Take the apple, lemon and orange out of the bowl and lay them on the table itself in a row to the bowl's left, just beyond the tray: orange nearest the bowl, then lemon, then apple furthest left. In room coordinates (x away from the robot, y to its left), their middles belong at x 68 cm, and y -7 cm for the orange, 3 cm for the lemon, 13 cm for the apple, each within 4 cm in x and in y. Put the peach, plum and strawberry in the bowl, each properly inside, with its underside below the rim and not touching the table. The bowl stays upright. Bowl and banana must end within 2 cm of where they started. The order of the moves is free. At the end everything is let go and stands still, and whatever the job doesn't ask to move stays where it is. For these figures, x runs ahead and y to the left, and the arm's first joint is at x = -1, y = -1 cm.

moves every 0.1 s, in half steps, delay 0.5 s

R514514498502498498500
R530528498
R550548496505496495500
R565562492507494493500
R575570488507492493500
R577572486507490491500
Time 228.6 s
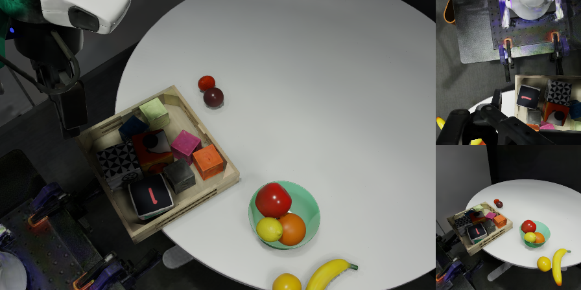C561 R444631329483596480447509585088e361572274

R577572484507490491500
R577572484507490491500
R577570484507490491500
R577570484505490491500
R577570484505492491500
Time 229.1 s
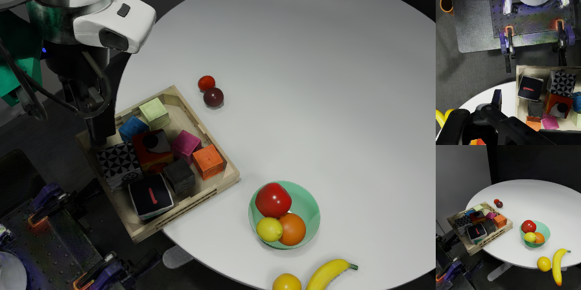C561 R454641330486598484445506584088e364570275

R577570484505492489500
R577570484507490489500
R577570484507490491500
R577570484507490491500
R576570482505490491500
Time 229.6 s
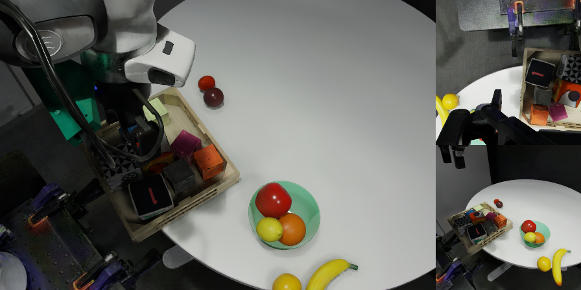C561 R466652329490599488442504582088e369568278

R577570484505490489500
R577570484505490489500
R577570484505490491500
R577570484505490491500
R577570486507492491500
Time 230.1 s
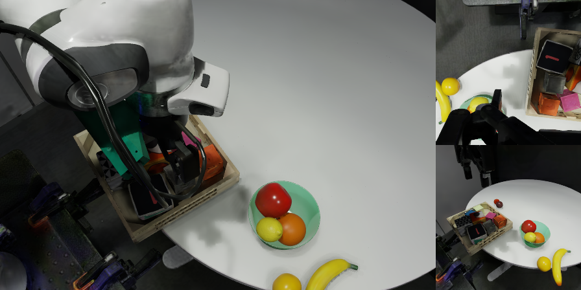C561 R480666328496600493439503579088e378566282

R577570488507492491500
R578568492509492493500
R580566494509492493500
R582566494509492493500
R584566493509492493500
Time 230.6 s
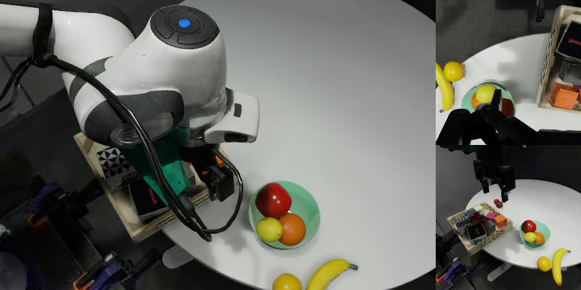C561 R493678327501600496435504576088e389566288

R584568493507492493500
R586568493507492491500
R584570493507492491500
R582570494507492491500
R564550494505494493500
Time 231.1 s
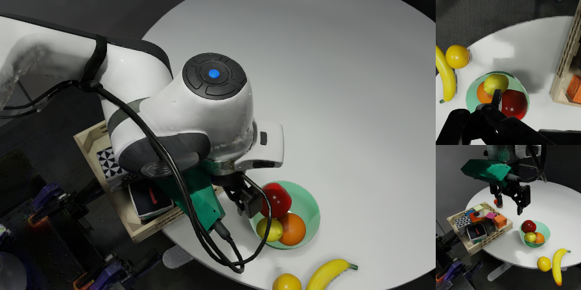C561 R504691326506600502432502573088e402567295

R556546495505494493500
R550540500505494493500
R545534502505496493500
R540532501503496496500
R534528502
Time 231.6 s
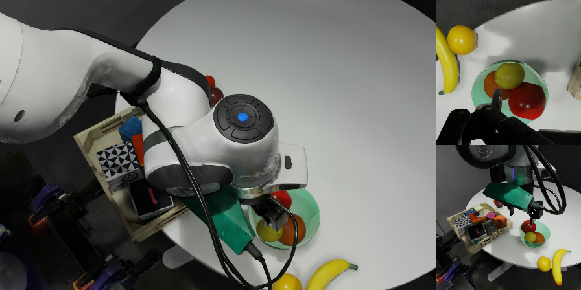C561 R516704325509599507429502570088e414571303

R531526502
R529522502
R524514501
R522512501
R520512501
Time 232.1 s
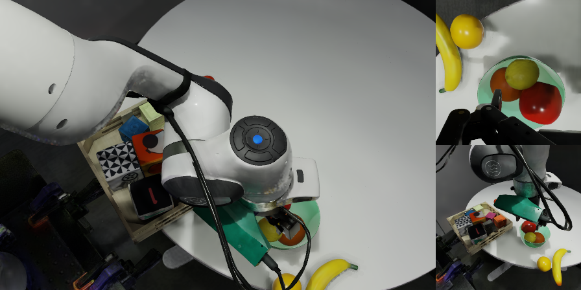C561 R521711324510599508428502569088e422575307

R519516504
R519516504
R516512502
R516506502
R514502500
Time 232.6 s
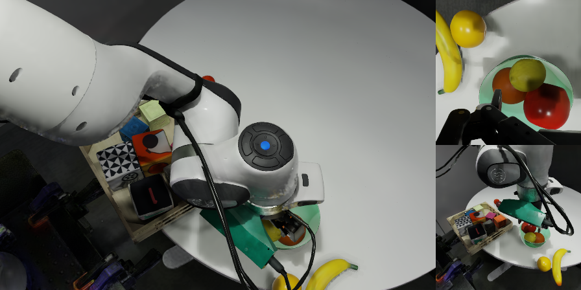C561 R523714325510599508427502569088e425577309

R514498500
R514498500
R512498500
R510500501
R506500501
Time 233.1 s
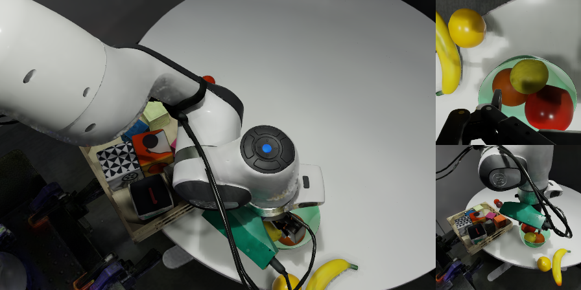C561 R524716325510599508427502569088e427578309

R504500501
hold
hold
hold
hold
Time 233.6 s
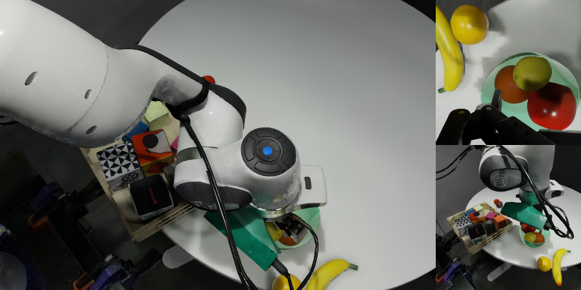C561 R525716325512599509427502568088e427578309

hold
R499520496500502502477
R499540492501502504477
R501562492499502506481
R503574496499502506492
R508574501
R511568505
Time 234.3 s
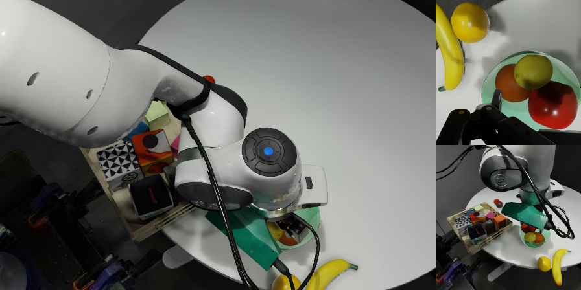C561 R525716325512599510427502568085e429579310

R511556507
R511544507
R509526505
R508512503
R506502501
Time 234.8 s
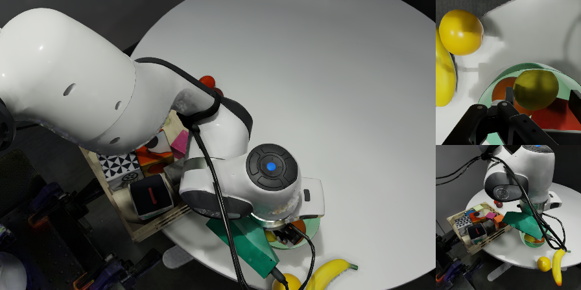C561 R525728324509599509428500569065e434584311

R504498501
hold
hold
R500498500500500500493
R500498500500500500493
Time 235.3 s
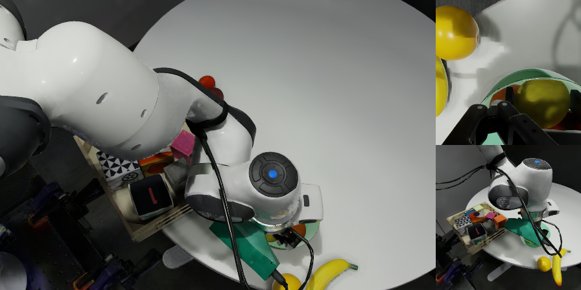C561 R526734325508599509428500569065e439588313

R500500500500500502495
R498500500
R498500500
hold
hold
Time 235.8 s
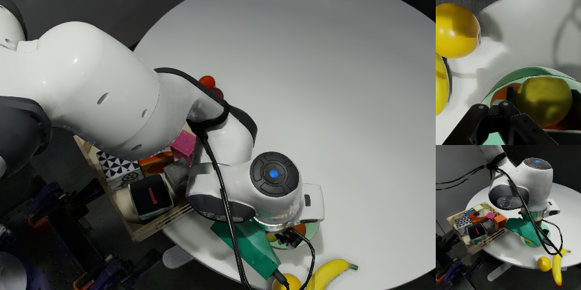C561 R526733325509599509428500569058e439588313

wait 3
R500500500498500500460
R500500498498500500460
R500500498498500500460
R500500498498500500460
R500500498498500500460
R500500498498500500460
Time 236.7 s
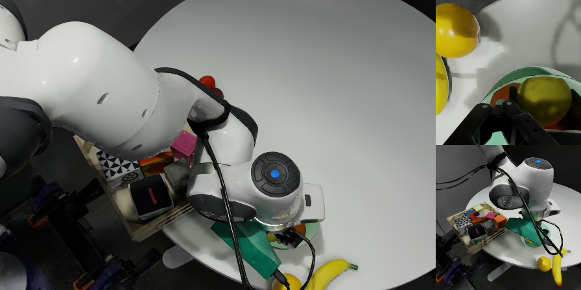C561 R526733325508599509428499569056e439588313

hold
hold
hold
hold
R498478496
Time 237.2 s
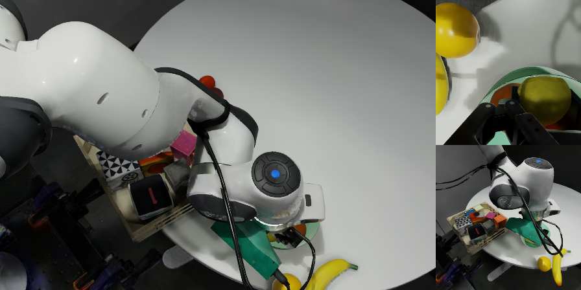C561 R526733325508599509428499569053e439588313

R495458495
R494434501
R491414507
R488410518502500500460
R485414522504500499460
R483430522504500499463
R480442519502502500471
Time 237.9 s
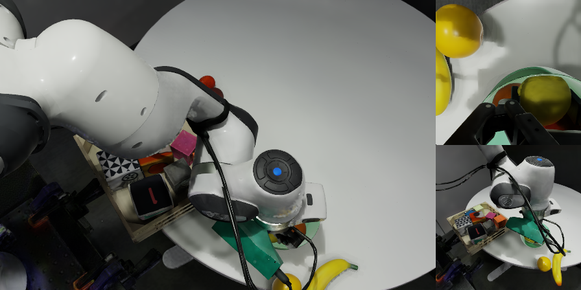C561 R527731324508599508428500569051e437586313

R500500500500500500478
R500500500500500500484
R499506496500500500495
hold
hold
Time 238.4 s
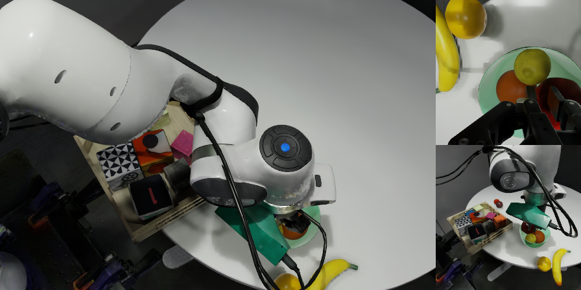C561 R528718328508599508428500569016e432582312

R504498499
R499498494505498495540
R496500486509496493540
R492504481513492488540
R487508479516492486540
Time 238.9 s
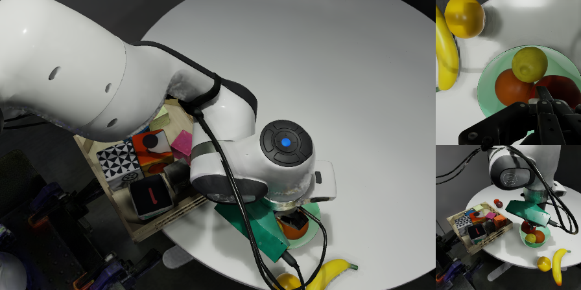C561 R528718328508599508428500569000e431581311

R482506482515492488539
R478504487515494488529
R479500491513494488519
R479498493513494488510
R481496492511494489500
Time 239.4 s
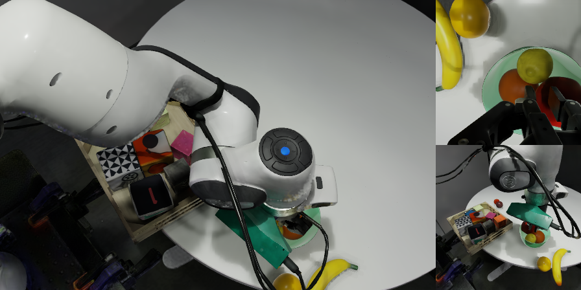C561 R529719325510599511426500568033e432581310

R481496492509496491500
R483492496507498491500
R484490498505498493500
R486488502505498493500
R486488502503498496500
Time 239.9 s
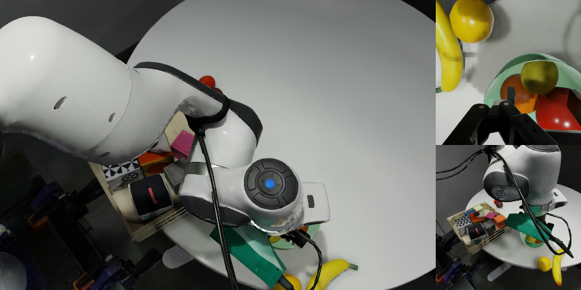C561 R527722323514597518424499565063e433581307

R486488500503500496500
R486488500
R488490500
R490492499
R494496499
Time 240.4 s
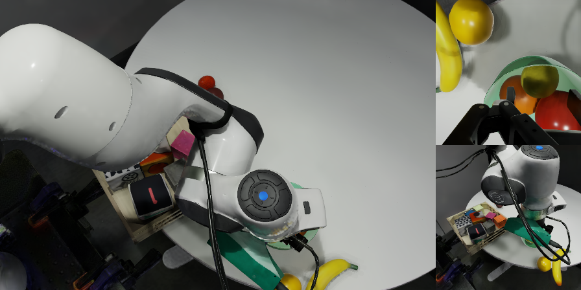C561 R527722322515597520423499564063e433581305

hold
hold
R504502501
R504502501
R504502501
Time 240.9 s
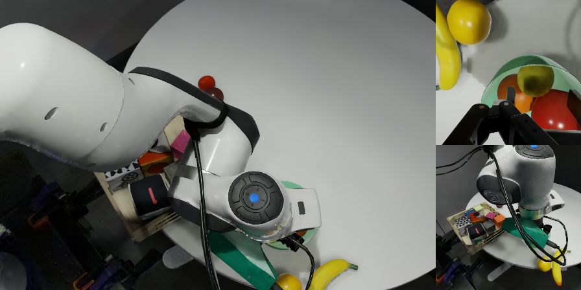C561 R525721322517596521423499564063e431580304

R504502501
R504502501
R504502501
R504502501
R504502501
R504502501
R504502501
R504502501
R504502501
R502504502
R502504500
R502504500
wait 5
R501520504
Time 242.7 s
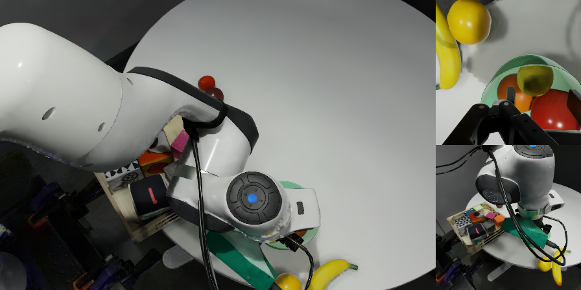C561 R525721322517596521423499564063e431580304

R503540508498498500500
R505556511
R510562513498498500500
R513558510
R515548508
R515538506
R515530504
R512524502
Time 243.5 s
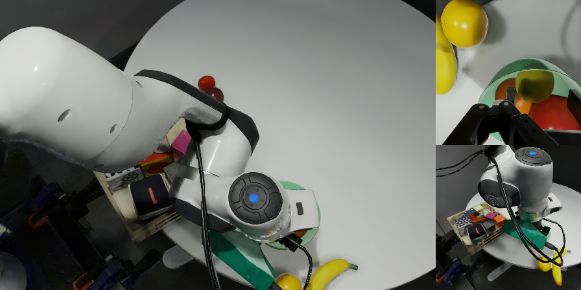C561 R525727324515597520423499564063e435582306

R510516499
R510514499
R508514501
R508516501
R508516501
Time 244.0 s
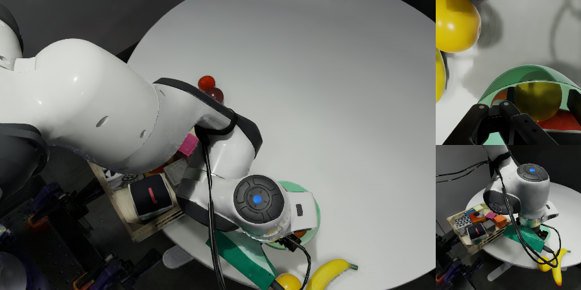C561 R526734325515597519423499564063e440587307

R506512499
R506506497
R506502497
R506500497
R504500498502498498493
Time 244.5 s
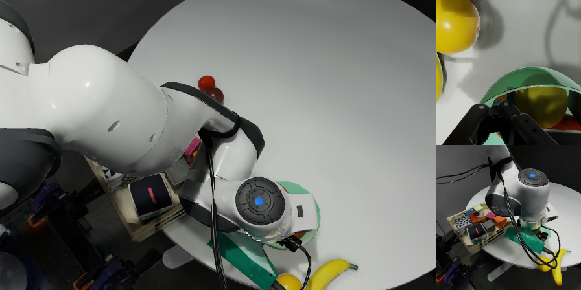C561 R527737326515597519423499564063e442589308

R502500498502498498493
R502500498500500500495
hold
hold
hold
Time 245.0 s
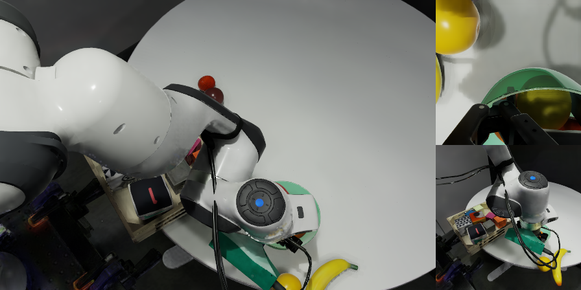C561 R528738326515597520423499564061e443590308

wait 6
R498500500500500500460
R498500498500500500460
R498500498500500500460
R498500498500500500460
R498500498500500500460
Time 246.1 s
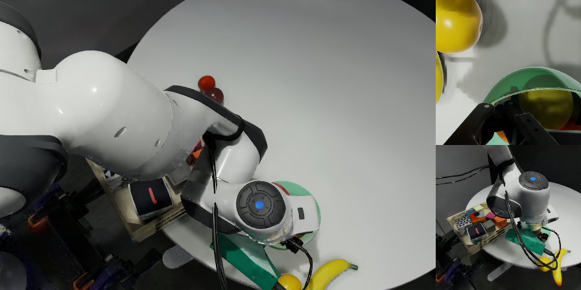C561 R528738326516597520423499563055e443590307

R498500498500500500460
hold
hold
hold
hold
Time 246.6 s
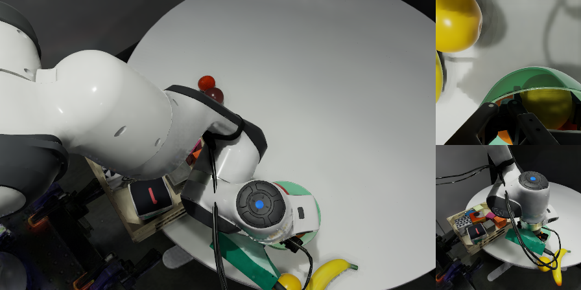C561 R528738326516597520423499563049e443590307

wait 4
R495480495
R491460491
R486432486
R480406484
R473392493
R470386500
R474400517
R478418531
R482444533
R486466530
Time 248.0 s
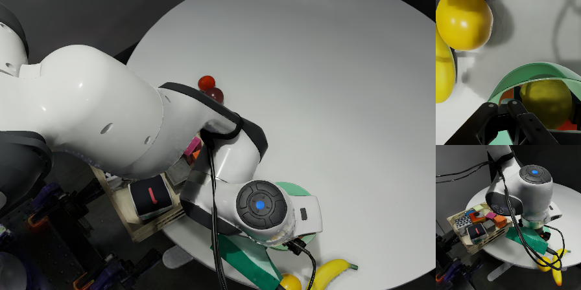C561 R529732323517597520423500564049e440587306

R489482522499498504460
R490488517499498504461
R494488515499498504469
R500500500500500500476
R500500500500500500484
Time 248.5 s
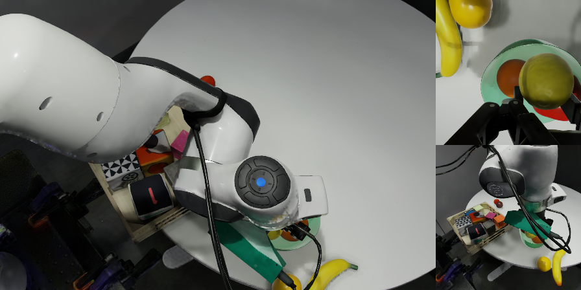C561 R528716327517596521423500564040e430579305

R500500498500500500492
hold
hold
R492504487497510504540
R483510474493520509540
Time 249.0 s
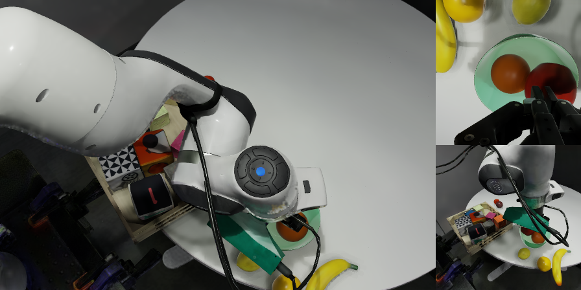C561 R527716329517597520423500564004e430579306

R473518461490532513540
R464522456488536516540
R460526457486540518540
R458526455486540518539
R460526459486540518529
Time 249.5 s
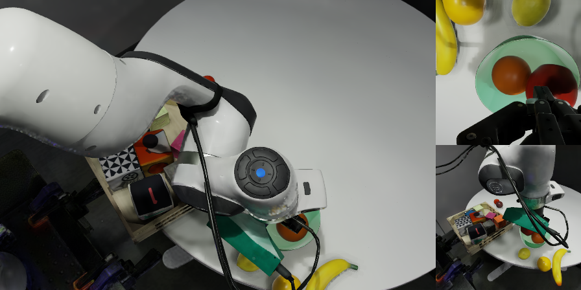C561 R527717327516597519426499567014e430579306

R465526462488536516519
R474520471490528513509
R479518478491518511500
R484516482495510507500
R486514486497506504500
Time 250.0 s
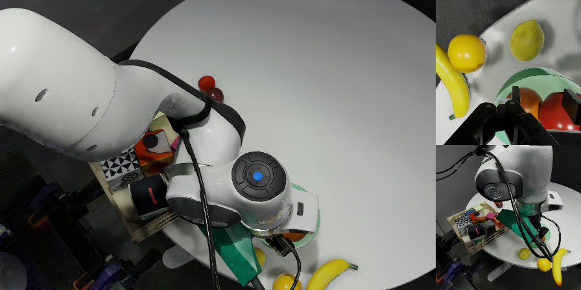C561 R521722318510599508445499584063e429579308

R486514488497504504500
R491514491
R493516493
R495516493
R497512494
